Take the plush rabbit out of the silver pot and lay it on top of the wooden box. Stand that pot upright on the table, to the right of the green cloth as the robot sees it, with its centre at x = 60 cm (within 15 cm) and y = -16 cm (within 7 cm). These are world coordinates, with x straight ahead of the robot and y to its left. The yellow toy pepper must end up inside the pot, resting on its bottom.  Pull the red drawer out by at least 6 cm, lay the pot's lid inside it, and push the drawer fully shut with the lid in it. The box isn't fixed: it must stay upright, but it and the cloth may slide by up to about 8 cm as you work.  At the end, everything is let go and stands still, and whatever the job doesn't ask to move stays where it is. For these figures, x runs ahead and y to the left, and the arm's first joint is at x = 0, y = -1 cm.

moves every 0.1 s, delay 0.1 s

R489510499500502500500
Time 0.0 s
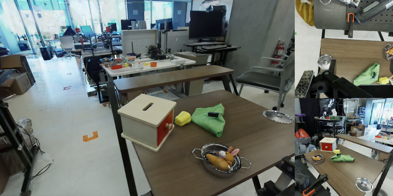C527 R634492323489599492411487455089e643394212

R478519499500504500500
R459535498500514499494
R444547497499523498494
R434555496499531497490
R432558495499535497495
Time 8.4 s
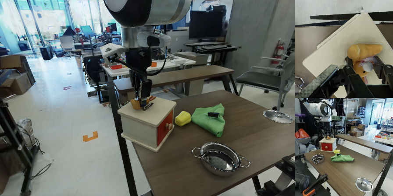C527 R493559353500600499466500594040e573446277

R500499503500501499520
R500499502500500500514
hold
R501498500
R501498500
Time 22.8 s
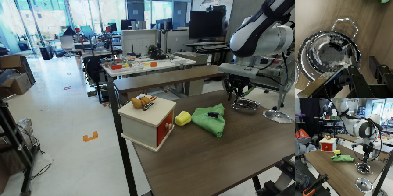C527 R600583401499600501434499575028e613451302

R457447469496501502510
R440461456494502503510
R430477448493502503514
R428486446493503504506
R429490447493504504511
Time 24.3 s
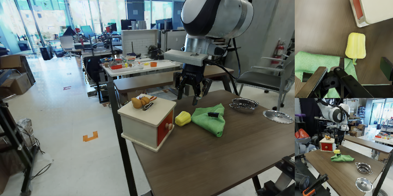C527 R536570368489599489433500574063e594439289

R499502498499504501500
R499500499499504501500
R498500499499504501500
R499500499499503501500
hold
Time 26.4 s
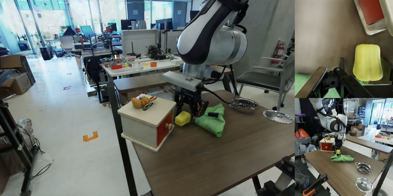C527 R534587364487599489439501579063e590448292

R497500504
R498501503
R499502502500500500460
R499502501500500500460
R500501500500500500460
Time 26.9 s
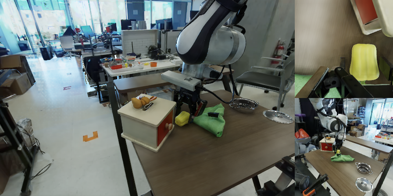C527 R533587365487599489439500579051e590449292

R500500500500500500460
R500500499500500500460
R500500499500500500460
R500500499500500500460
R499487500500500500460
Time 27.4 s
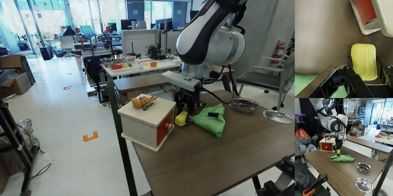C527 R533587365487599489439500579040e590448292

R497473501
R501450504500498500490
R507429505499496499490
R529425508499488499490
R550429509500481498490
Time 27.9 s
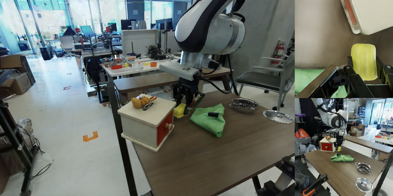C527 R532573369486599491437498578039e592443291

R572453510500475497490
R587474509500471497490
R592491508500469497490
R592499507500469497490
R588500506500468497490
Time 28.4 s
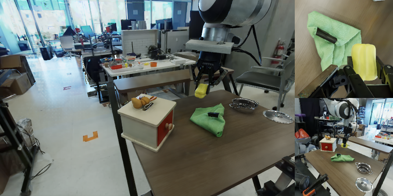C527 R559563379491599490416498554039e603434291

R584498506501468497490
R582496507501467497490
R582495508501467498490
R581500508501468498490
R581505509501468498490
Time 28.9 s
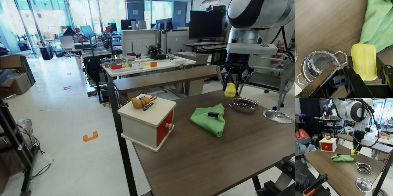C527 R590566386497599490402499520039e614435295

R564523506501474498490
R547540504501479498490
R524544501501486499490
R509541500501490499490
R502531502501493499490
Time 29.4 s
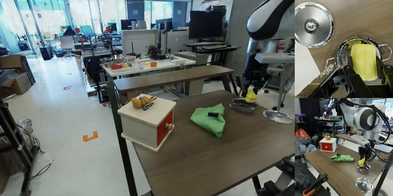C527 R608578386500600490400500499039e621439299

R501522505501495499490
R501517506501496499490
R501516506501496499490
R501511505501496499490
R502507504501496499490
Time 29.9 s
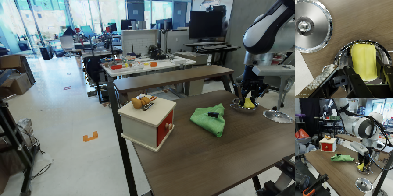C527 R608586387500600490400500498039e620445301

R502502504501496499490
R502501503501496499490
R502501503501496499490
R502501502501496499490
R502501502500497500514
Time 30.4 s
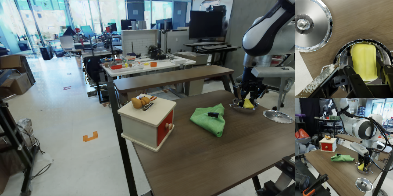C527 R608586387501600491400501497039e620446301

R501500501500498500513
R501500501500499501513
R501500500500500501507
hold
hold
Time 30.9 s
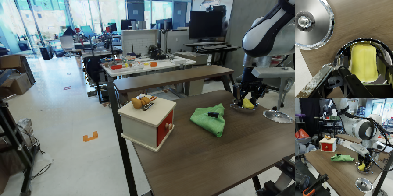C527 R608587388501600491400501495052e621446302

hold
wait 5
R500484499
R500469499
R491447493501497500500
R483431484501494501500
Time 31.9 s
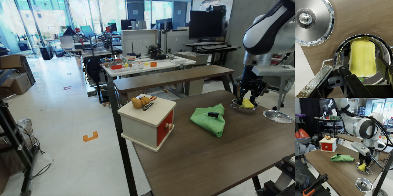C527 R608582390500600494400500495052e621443300

R462439465502487502500
R446454449504482503500
R435471437506478503500
R432484433508476504500
R433488433509475504500
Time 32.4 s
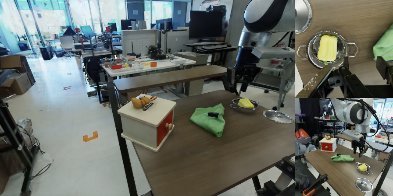C527 R586566380495600501404495473052e617428292

R437488436509475504500
R439486438509476504500
R440485441510476504500
R440485442510476504500
R439485443510476504500
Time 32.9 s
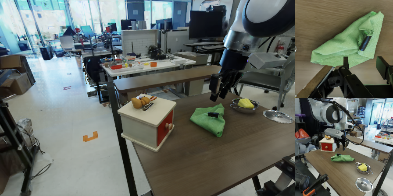C527 R556563360485598511418494443052e611421284

R439486444510476504495
R439486446510476504495
R440493451510477504500
R441499456509478503500
R455511473507484502500
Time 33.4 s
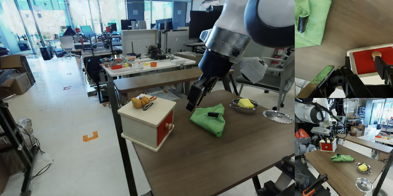C527 R529559342473595517440497420046e603419279

R467522489505490501500
R485522501503495500500
R495518508502498499500
R501511509
R502506507
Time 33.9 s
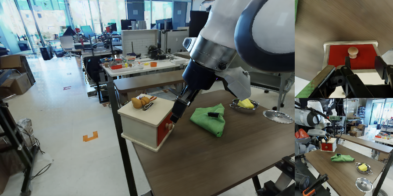C527 R520564338470594517447499415046e597422279

R502503504
R501503502
R501503501
R501503501
hold
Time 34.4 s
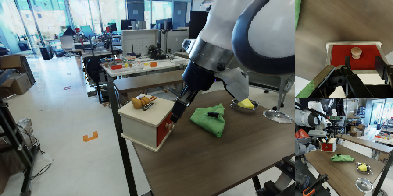C527 R520565339471594518448500415046e596423280

hold
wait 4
R496509502
R493520505
R491527506
R489532507
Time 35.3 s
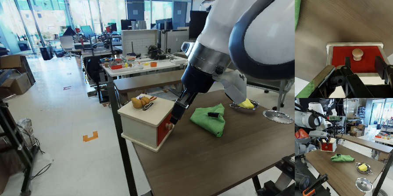C527 R519568340471594518448500415046e595426281

R489531507
R489528508
R492519507
R494510505
R496504504
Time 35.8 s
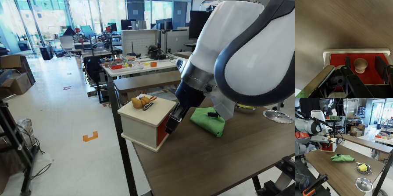C527 R517578341471594518448500415046e591433284

R498500503
R499499502
hold
hold
hold
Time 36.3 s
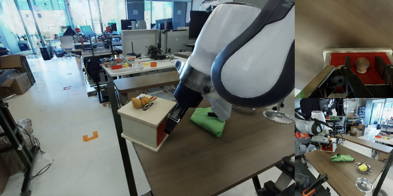C527 R516578342471594518448500415046e590434284

R500500500500501500460
R500500500500501500460
R500500500500501500460
R500500499500501500466
R500500499500501500476
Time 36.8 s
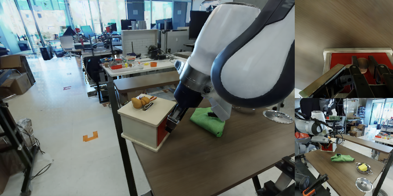C527 R516578342471594518448501415024e590434284

R500500499500501500476
R502500498500501500476
R504500497
R509500494
R514500491
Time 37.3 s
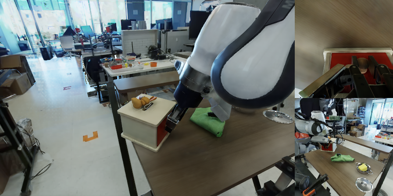C527 R516578342471594519447501415024e590434284

R523500485
R531500480
R538500476
R542500474
R544500472498500498490
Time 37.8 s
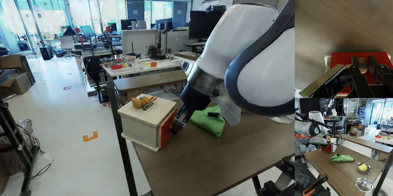C527 R522578338470593520447501415024e591432283

R545500472497499498490
R545499472498499498490
R545499472498499498490
R541499475498499498490
R538499477498499498490
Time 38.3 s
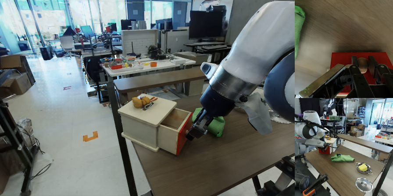C527 R533578331470593520446501416024e594428283

R529499483498499498490
R522499487498498498490
R516499491498498498490
R514499493
R513499493
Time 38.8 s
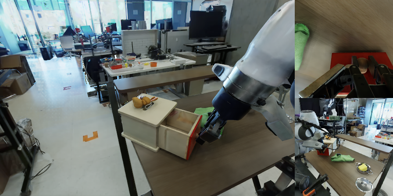C527 R537578329470593520446501416024e596426282

R512499493
R511498494
R507498496
R503498497
R500498497
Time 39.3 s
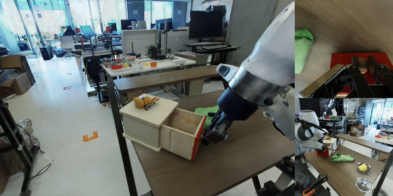C527 R541578328471594519447501415024e597426283

R498499497
R497499498
R497499498
R497499498
R497499498
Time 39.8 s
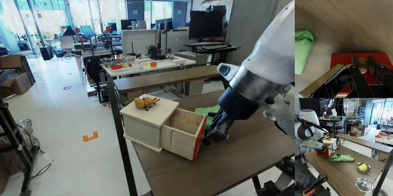C527 R541578327472594518447500415024e598425282

R497499499
R497499500
R497499500
R498499501
R498499501
R499499502
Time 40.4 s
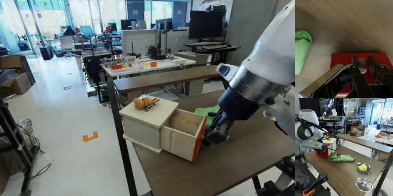C527 R540578327472594518448500415024e598425282

R499499502
R499499502
R499499502
R499499502
R499499502500501501518
R499499502500501501518
R504486500500501501518
R511474498501501500511
R531459499500501499500
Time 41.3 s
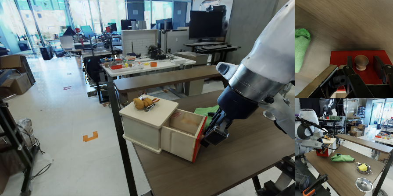C527 R539575327470594518447500415042e602422281

R548449500498501497500
R568457510496501494500
R581469521496502492500
R586487529496502492500
R583501532495501492500
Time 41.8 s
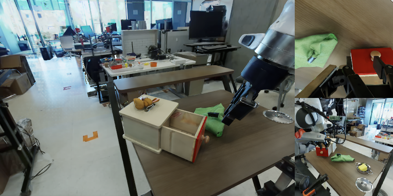C527 R561561334476596516443500418042e618412277

R577509533494500493500
R572512536494500493500
R569512540494500493500
R567513542494500494500
R566516544494500494500
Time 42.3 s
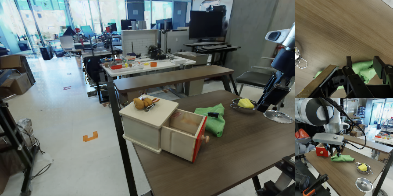C527 R592562347488599511440501420042e633411277

R567518545494500495500
R568520545494500495500
R569521546494501494500
R569524546494501494500
R568526546494500494500
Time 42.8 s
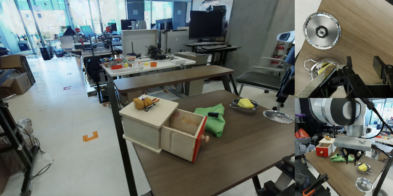C527 R620564362496600505436501423042e641416281

R550535536495499496500
R533543526496499498500
R515539516497498499500
R505531509498497499500
R502521507499497499500
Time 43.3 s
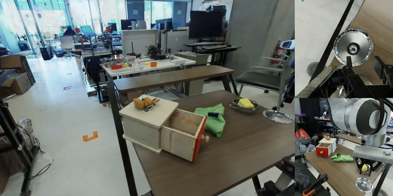C527 R633572370499600501435500424042e645423288

R501514506499497499500
R502511505
R503511504
R503511503
R502509502
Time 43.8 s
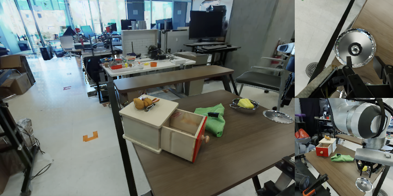C527 R633574371500600500436500423042e645426289

R501505501
hold
hold
R500498500
R500498499
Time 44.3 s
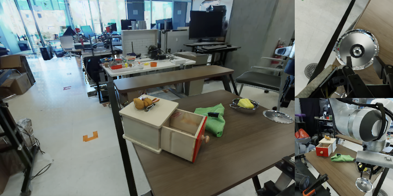C527 R633576372500600500437500422042e645428291

R500498499
R500498498
R500498498
R500498498
R500498498
R500498498
R500498498
R500498498
R500498498
R500498498
R500499498
R500499498
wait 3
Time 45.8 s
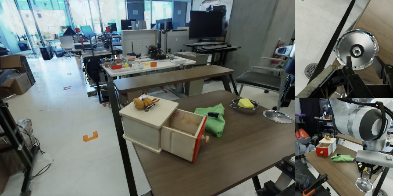C527 R633575371500600500437500422042e645428291

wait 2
R499513502
R499525503
R499533503
R499538505
R498538509
R498537512
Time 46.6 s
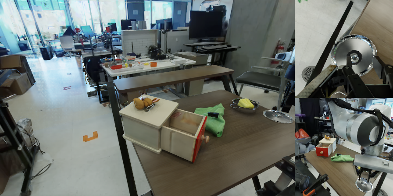C527 R633582369500600498437498422042e645430293

R498528514
R498520514503501500500
R499513514503501500500
R499509513503501500500
R499508512
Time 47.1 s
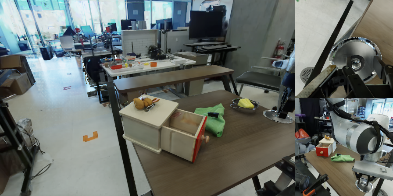C527 R633587369500600498437498422042e645435295

R499509511
R499509509
R499508506
R499505504501500500460
R500502502500500500460
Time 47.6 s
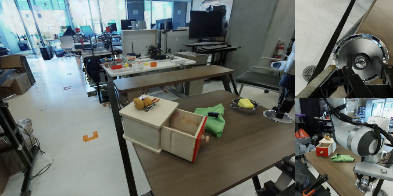C527 R633589372500600500437500422040e645437296

R500500500500500500460
R500501498500500500471
R500501497499500500481
R500501496499500500483
R500501496499500500483
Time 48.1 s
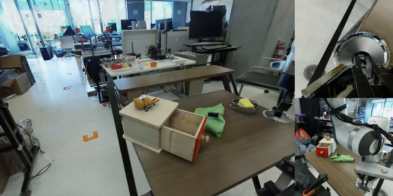C527 R633589373500600501437501422017e644435296

R500501496499500500483
R500501496
R500501497
R500501496
R500501497
R500487496
R500472496
R494447493
R487423491499499499490
R468414482498499497490
R453414472496499496490
R437433461495499495490
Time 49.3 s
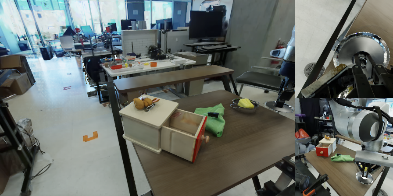C527 R627572372503600499438501421017e640427291

R427451455495498494490
R424467452495498494490
R424475453495498494490
R427478455495498493490
R430478458495498493490
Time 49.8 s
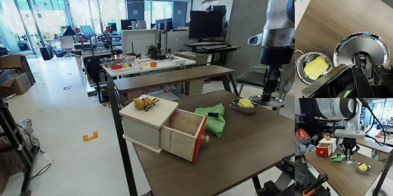C527 R596562356511599493441500419017e626417283

R430478461495498492490
R430477463495498492490
R429477466496498492490
R427478468496498493490
R426480468495498493490
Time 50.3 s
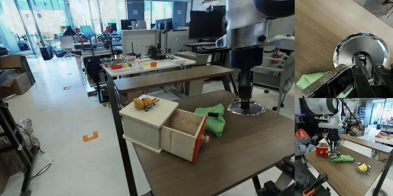C527 R568558340521597487444501417017e612416280

R424483468494498493490
R423491472494498494490
R421497476494499495490
R435508489494500497490
R448516500495501499490
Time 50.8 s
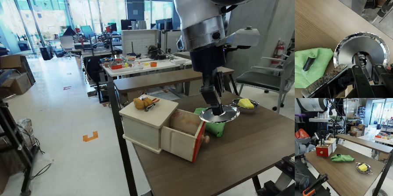C527 R541556329531594485449504414017e599422280

R468513507496502500490
R483506509496502500490
R492497508497502500490
R494491505
R493488502
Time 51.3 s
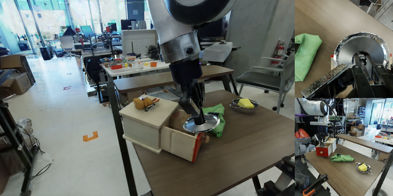C527 R535562330532593483447502415017e593430283

R493488501
R494490499
R495493498
R498496497
R500498498
